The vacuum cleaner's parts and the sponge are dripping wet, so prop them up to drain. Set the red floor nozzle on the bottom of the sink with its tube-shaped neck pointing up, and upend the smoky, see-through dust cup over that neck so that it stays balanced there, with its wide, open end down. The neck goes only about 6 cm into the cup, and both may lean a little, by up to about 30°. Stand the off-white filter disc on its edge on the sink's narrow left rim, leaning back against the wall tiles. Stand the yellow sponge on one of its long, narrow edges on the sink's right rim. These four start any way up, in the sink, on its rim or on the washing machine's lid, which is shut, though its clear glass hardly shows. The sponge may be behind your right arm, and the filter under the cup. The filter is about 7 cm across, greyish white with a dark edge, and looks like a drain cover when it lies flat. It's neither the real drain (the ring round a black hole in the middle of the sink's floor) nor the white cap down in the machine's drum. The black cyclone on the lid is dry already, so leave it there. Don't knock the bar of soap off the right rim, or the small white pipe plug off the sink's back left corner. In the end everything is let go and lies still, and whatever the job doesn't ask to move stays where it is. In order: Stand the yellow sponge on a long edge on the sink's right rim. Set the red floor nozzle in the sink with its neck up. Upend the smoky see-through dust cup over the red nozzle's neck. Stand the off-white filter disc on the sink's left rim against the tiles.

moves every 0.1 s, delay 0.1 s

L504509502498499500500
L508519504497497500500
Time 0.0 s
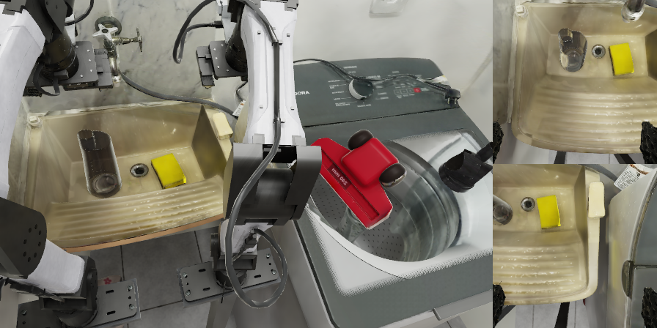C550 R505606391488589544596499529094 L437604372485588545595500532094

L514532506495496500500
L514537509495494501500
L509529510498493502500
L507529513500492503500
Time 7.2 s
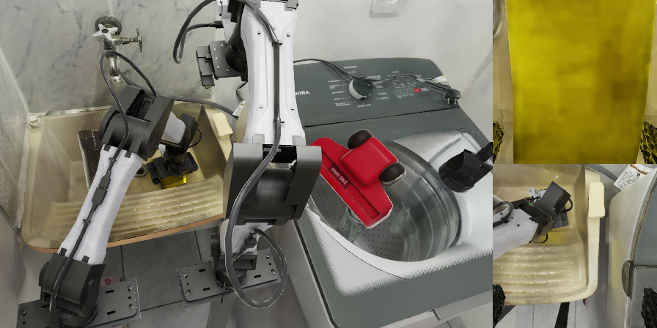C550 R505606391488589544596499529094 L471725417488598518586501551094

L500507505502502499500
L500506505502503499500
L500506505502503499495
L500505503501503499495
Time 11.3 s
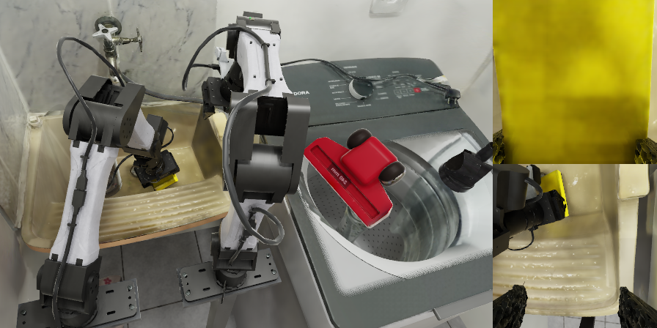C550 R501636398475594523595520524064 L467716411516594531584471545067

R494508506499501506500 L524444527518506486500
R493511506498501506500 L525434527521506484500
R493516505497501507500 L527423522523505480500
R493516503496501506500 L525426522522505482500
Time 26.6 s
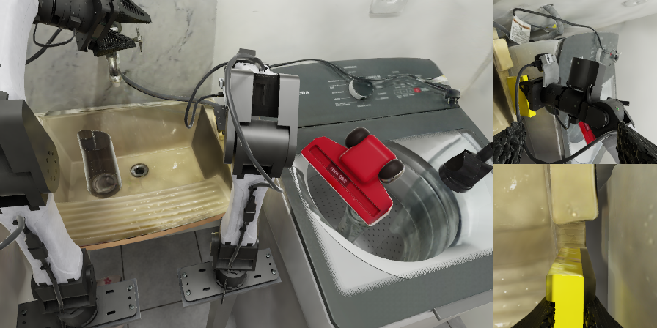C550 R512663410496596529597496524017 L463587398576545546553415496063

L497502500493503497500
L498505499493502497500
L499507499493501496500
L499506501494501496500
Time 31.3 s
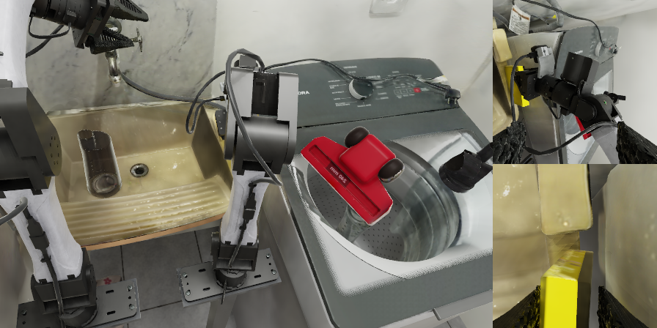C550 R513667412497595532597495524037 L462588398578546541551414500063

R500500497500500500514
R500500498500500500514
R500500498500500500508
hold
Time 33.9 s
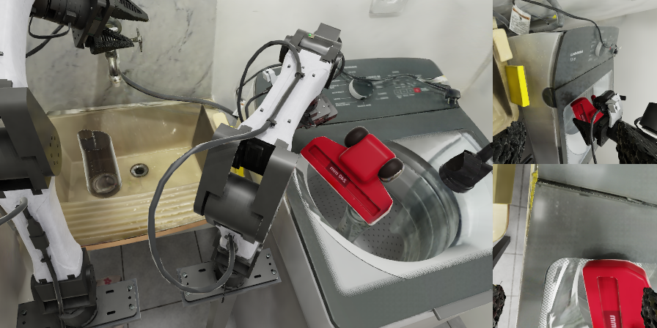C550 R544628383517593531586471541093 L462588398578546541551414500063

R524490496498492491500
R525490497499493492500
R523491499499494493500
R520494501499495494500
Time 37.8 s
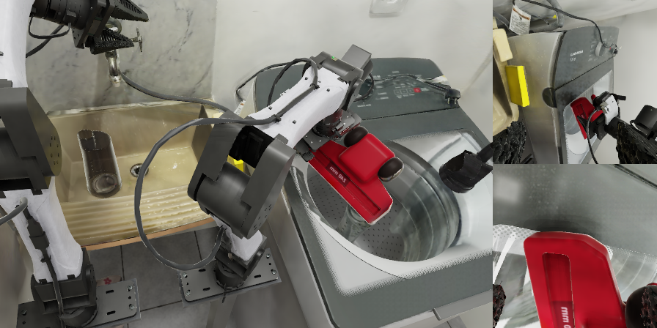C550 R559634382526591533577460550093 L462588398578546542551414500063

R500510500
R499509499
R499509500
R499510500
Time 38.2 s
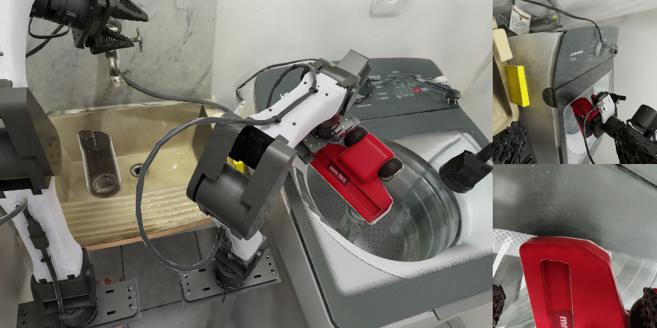C550 R560636382527590534576458550093 L462588398578546542551414500063

R499511500
R499512500
R500513500
R500514499
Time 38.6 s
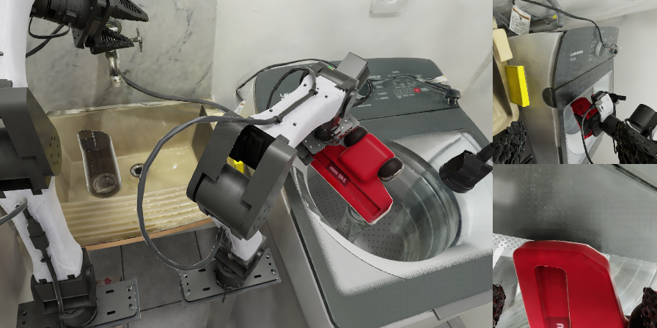C550 R561638383528589536575457550093 L462588398578546542551414500063

R500515500
R499517500
R500517500
R500518500
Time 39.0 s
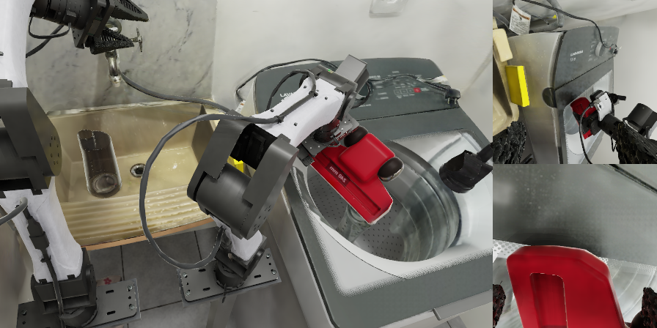C550 R561639384528589537575456549093 L462588398578546542551414500063

R500518500
R499517499
R499517498
R499517497
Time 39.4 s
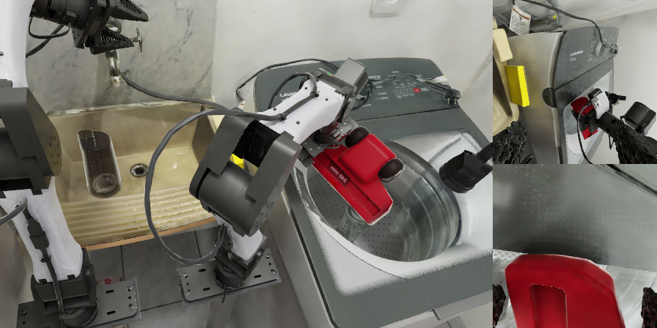C550 R562641386528589537575456550093 L462588398578546542551414500063

R500518497
R500519498497500502500
R499517497497500502500
R500500500500500500500
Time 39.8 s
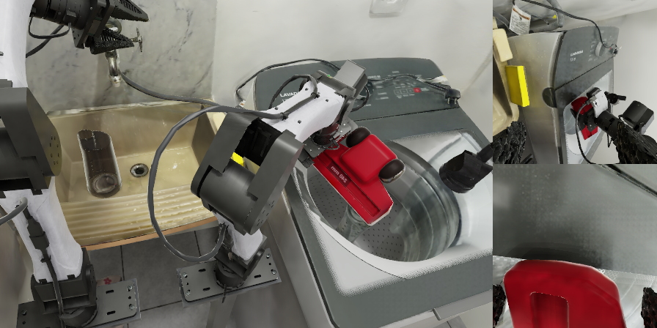C550 R562642386528588538574455550093 L462588398578546542551414500063

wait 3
R500502500499500501500
R500504500497500502500
R500504499498500502460
R499504498498500501460
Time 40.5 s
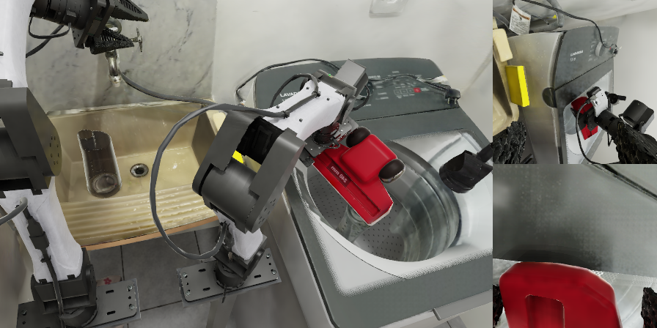C550 R563642387528588538574456550084 L462588398578546542551414500063

R498503496498500501460
R498502496498501501460
R498502496498501501460
R498502496498501501460
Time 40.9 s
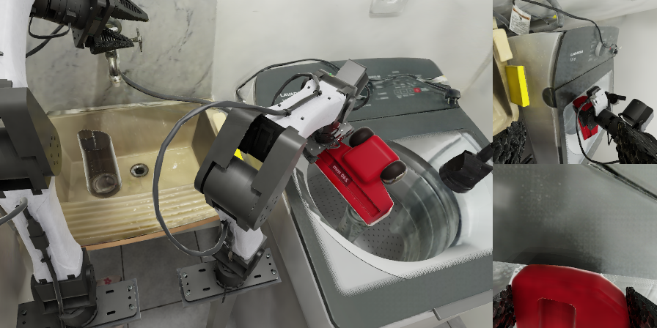C550 R563643387527589537575456550071 L462588398578546542551414500063

R499502496
R499502496
R499502496
R499502497
R499501497
R499501498
R500501498
R500501498
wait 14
R499496499
R498491499
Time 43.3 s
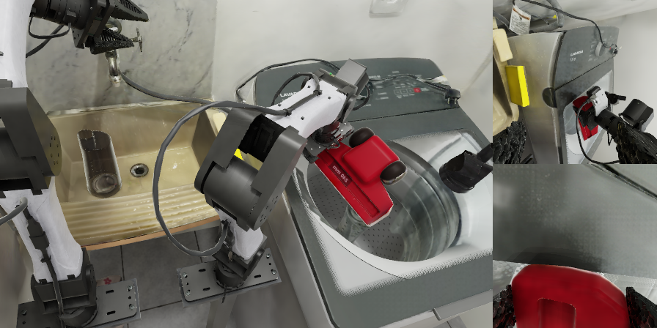C550 R563642387527589537575457550072 L462588398578546542551414500063

R497482500
R498475502
R499469505502498497490
R501464510504497495490
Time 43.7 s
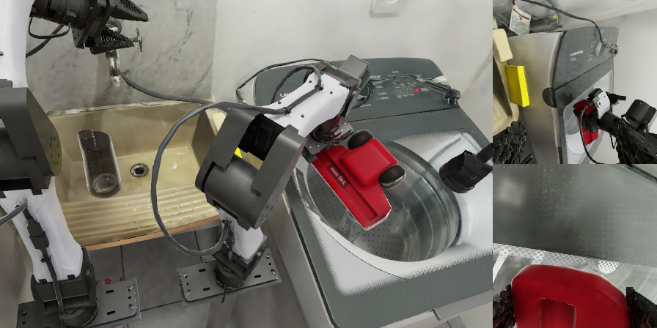C550 R560640384523592531579463550072 L462588398578546542551414500063

R502464512505496494490
R503466511505497494490
R505476510505497494490
R506483510505497494490
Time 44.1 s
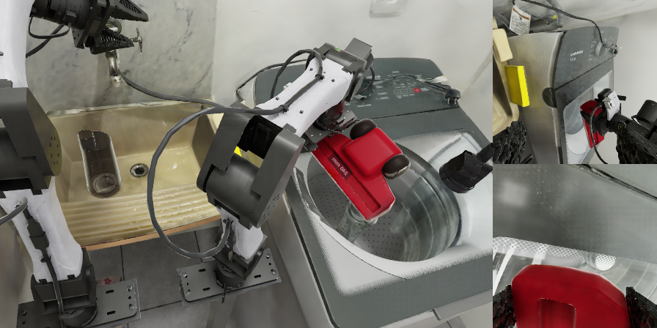C550 R559632384522592532579464550072 L462588398578546542551414500063

R507487510505497494490
R508486511505497493490
R509486513506497493490
R510486513506497492490
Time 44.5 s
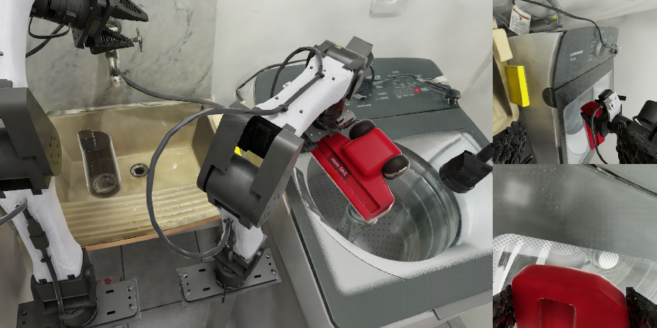C550 R558632383521593530579465550072 L462588398578546542551414500063

R510486513506497492490
R510488512506497493490
R509490510505498494490
R506493507504498495490
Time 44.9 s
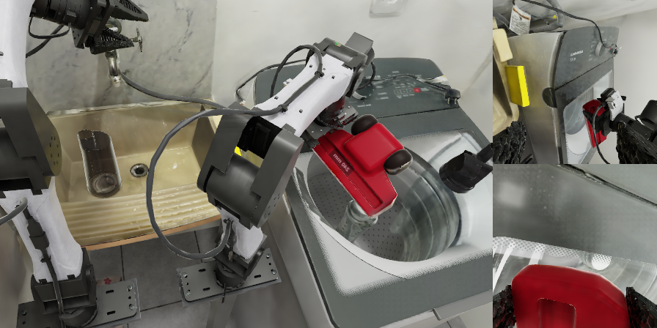C550 R559630385524591533577461550072 L462588398578546542551414500063

R504495504502499497490
R502497501
hold
hold
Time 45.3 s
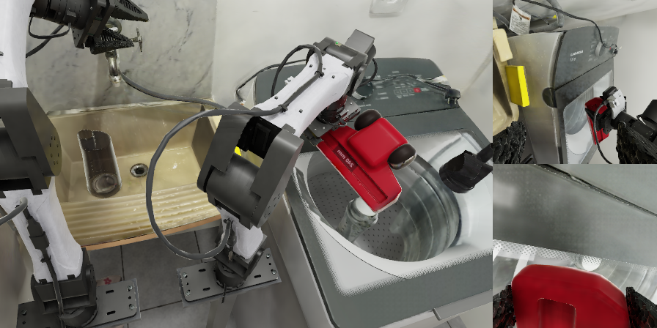C550 R560629387526590536575458550072 L462588398578546542551414500063

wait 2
R497492500 L500496501499497502500
R495485500 L499493502499493505500
R492484501504495499490 L504490506500491507500
R488489498507490499490 L508485509501490508500
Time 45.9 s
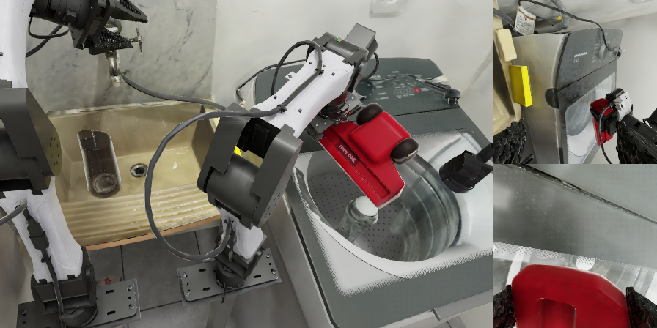C550 R561625388528588539574454550072 L462588399576549543553415504063

R480493499509484498490 L512486511502492508500
R472492504512480497490 L511490513502493507500
R465492512514478497490 L505494511502494505500
R461491518515476497490 L502494508502495503500
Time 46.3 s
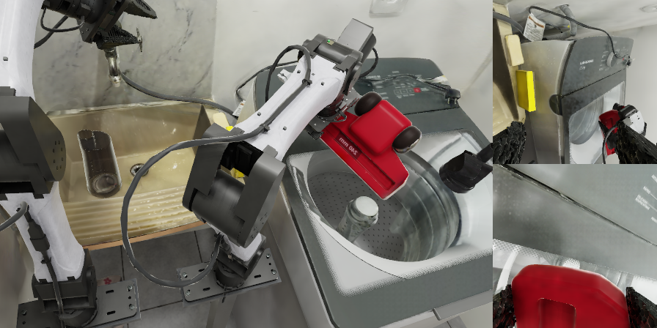C550 R556620387529582550564445554072 L465587400570555546559419508063

R457492522516475498490 L500493507503497502500
R458491522518476499490 L501492505504498501500
R460493521519476499490 L502492504504499501500
R461493520520476499490 L502492504504499501500
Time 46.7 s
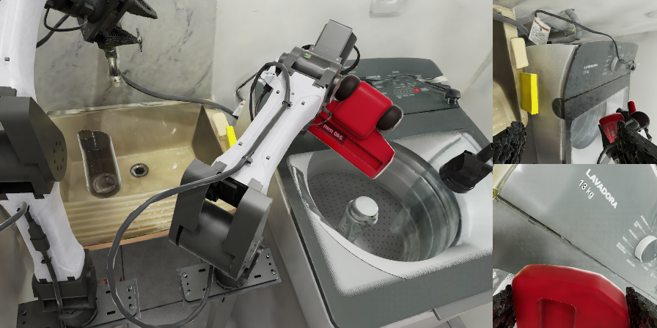C550 R545616391520573566549434557072 L465587401567556548560420510063

R463493519520475499490 L503494503
R463492519521475499490 L502495502
R464491518522474498490 L501496501
R463491517522473498490 L500496500
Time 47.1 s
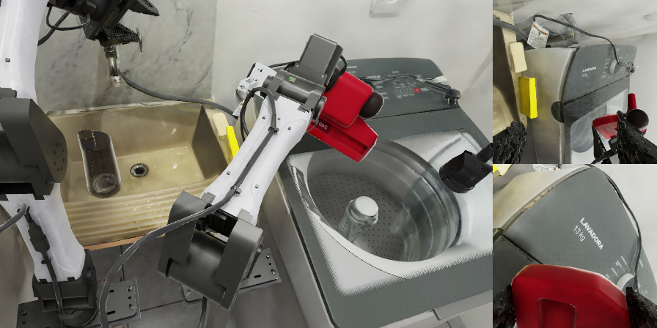C550 R536615394507561579537425555072 L465586402567556550560420509063

R464491515523473498490 L500497500
R463490514523472497490 L500498500
R462491511523472497490
R462489509524471496490
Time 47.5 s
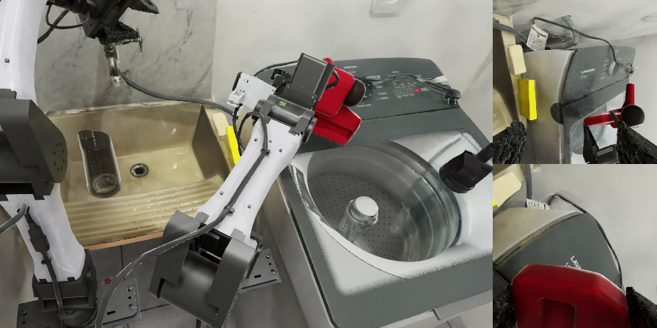C550 R528616396492547588525416548072 L465585402566555551560421508063

R461490507524471496490
R460490505525470495490
R459491502525470495490
R458491499525470494490
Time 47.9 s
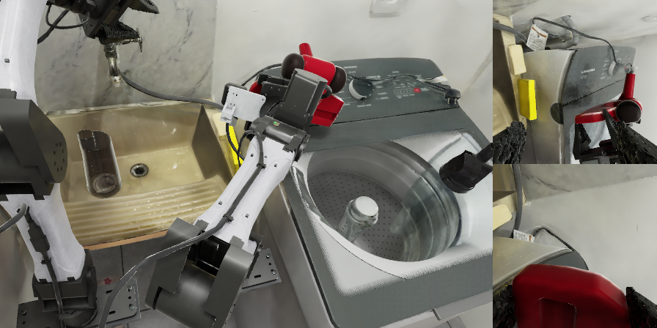C550 R519617398474533591513408537072 L465585402566555551560421508063

R457491497525470494490
R456491494525469493490
R454494492524469493490
R454497490523470492490
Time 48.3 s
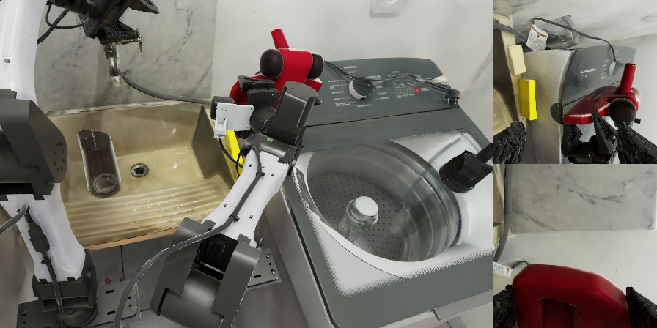C550 R509617399454518587502402521072 L465585402566555551560421508063

R452502487522470493490
R452506485521470493490
R451508483519471493490
R453508482517473494490
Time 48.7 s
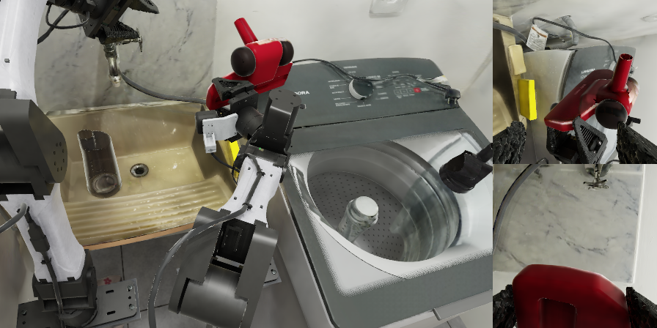C550 R497619397435508575494400505072 L465585402566555551560421508063

R465505483514479495490
R471506484512483496490
R475507485509485497490
R474511486507485498490
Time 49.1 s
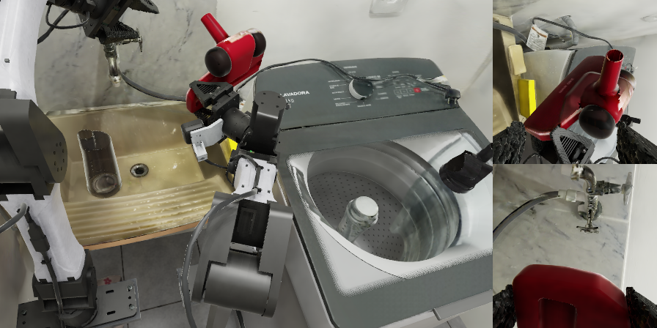C550 R486620395423503563489401492072 L465585402566555551560421508063

R478513487504487499490
R482513487503489499490
R484510487503490499490
R486510487502491499490
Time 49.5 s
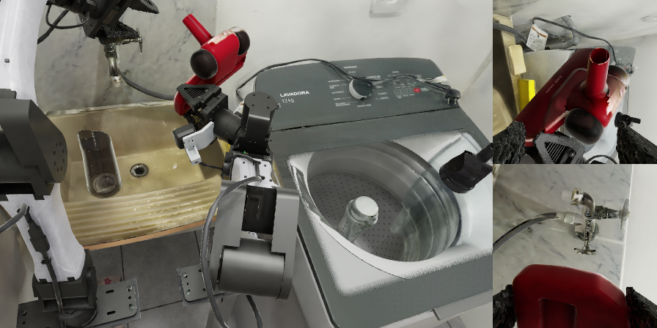C550 R481622393418502557489401487071 L465585402566555551560421508063

R489511489501492499490
R489512489500492500490
R489513489500492500490
R488514488500492500490
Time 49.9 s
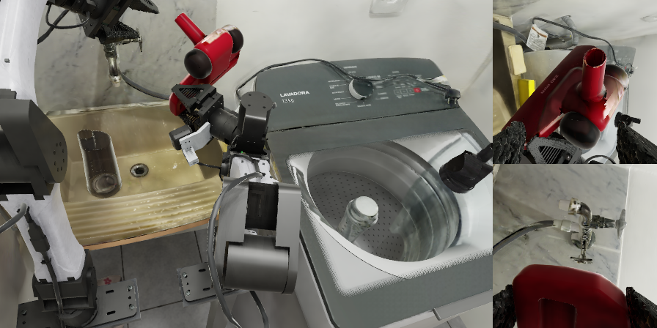C550 R478622393416501554489402485071 L465585402566555551560421508063

R491512489499493500490
R493510490499494500490
R495509491499495500490
R495509491499495500490
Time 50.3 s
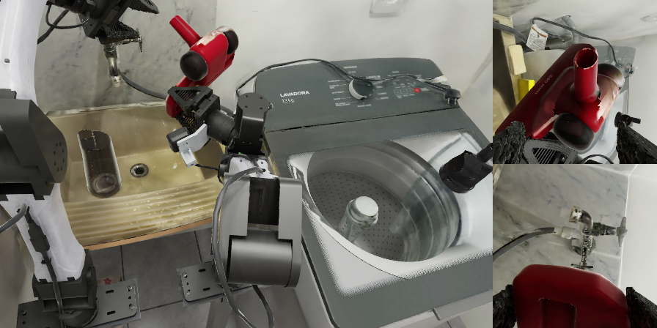C550 R477623392414501552489402484071 L465585402566555551560421508063

R496509491499495500490
R496509491499495500490
R496508492499496500490
R497506494499497500490
R498502496
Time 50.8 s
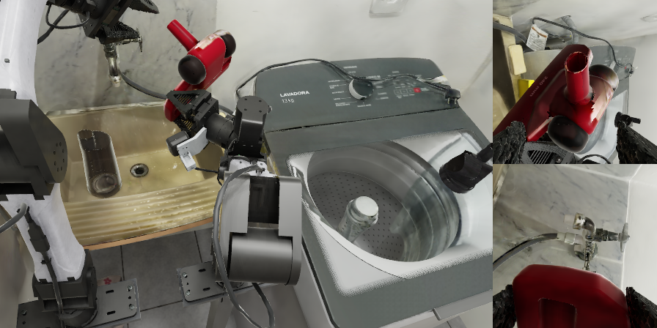C550 R476625390413501550490402485071 L465585402566555551560421508063

R499501498
hold
hold
hold
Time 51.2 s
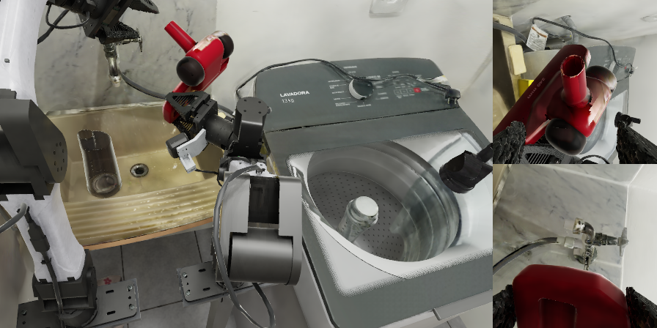C550 R475625390412501548490402484071 L465585402566555551560421508063

hold
L504503505499501499500
L509506511498502499500
L513511519496505497500
L514518527492506496500
L514527529489507495500
L515530525487507495500
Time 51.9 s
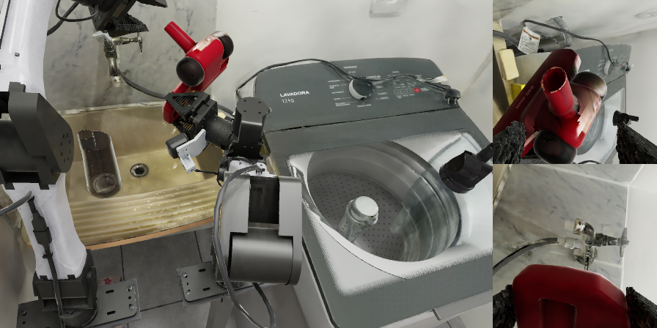C550 R475625390412501548490402485071 L469584407569554548560420504063

L518529517489506495500
L519524511492504496500
L514519506493502497500
L512519508494501497500
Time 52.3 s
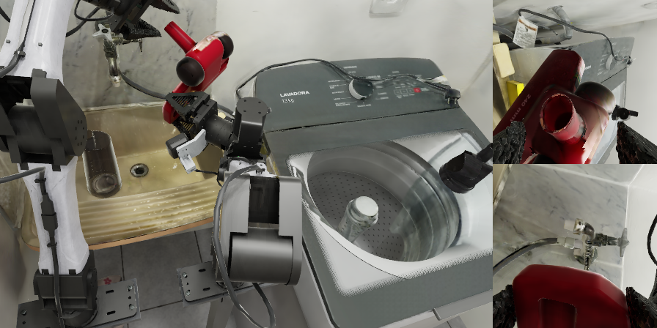C550 R475625390412501548490402485071 L474590412573555541559419505063

L509518510496499497500
L509519512496499498500
L509517510496499498500
L507509509
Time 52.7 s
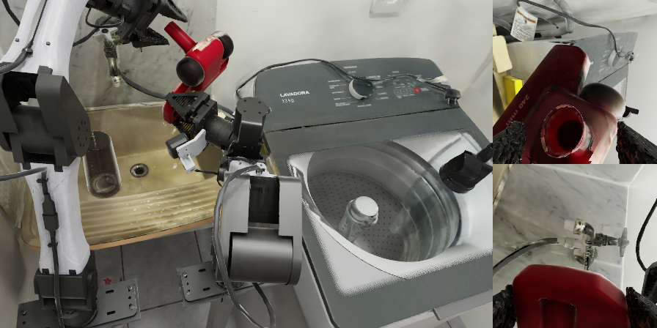C550 R475625390412501548490402485071 L478594413574556538558419507063

L505512509498498499500
L505514508497498499500
L504515507497497499500
L503511505498497500460
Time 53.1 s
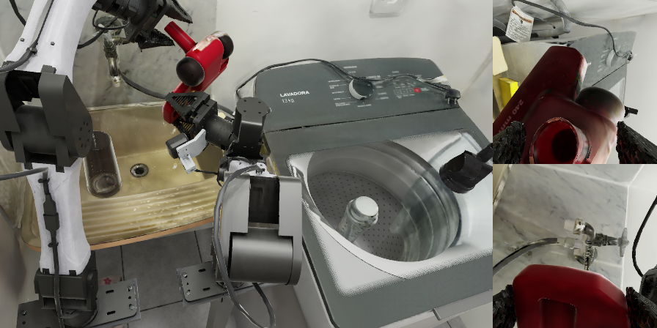C550 R475625390412501548490402485071 L480596415575555537557418506063

L500508504499497500460
L498501503500497500460
L499499502500498500471
L499499502501498500471
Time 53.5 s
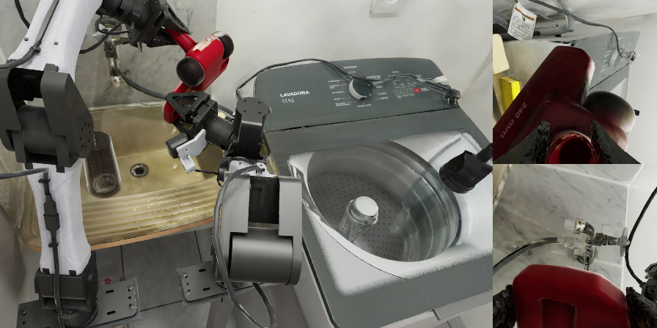C550 R475625390412501548490402484071 L481598415575556536557418508029

L499499502501498500471
L498499502
L499499502
L499499502
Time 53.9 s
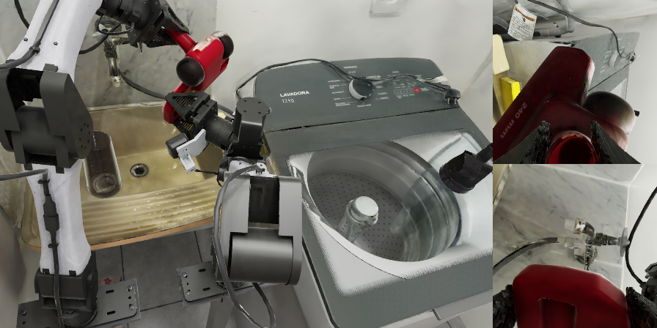C550 R475625390412501548490402484071 L481598415574556537557418508029

L499499502
L499499502
L499499502
L499499502
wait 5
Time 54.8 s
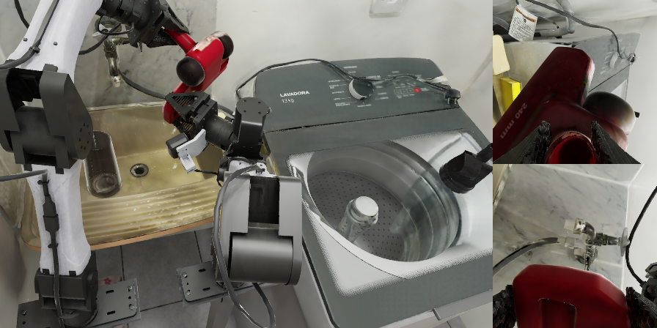C550 R475625390412501548490402485071 L481598415574556537557418509029

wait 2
R500500500500500500522
R500500500501500500522
R500500500500500500520
L502500495498502498490
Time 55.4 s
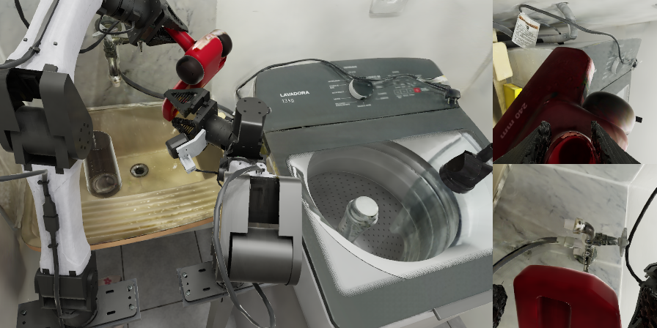C550 R475625390412501548490402483092 L480598417572556540558419508029

L503500493497502497490
L504500493497502497490
L504500493497503497490
L504500493498502498490
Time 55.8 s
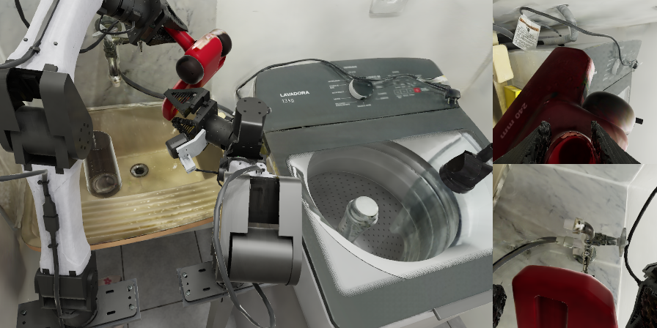C550 R475625390412501548490402483092 L480598417572556541558419508029

L503499494498502498490
L502500495
L501499496
R506501497 L500499497
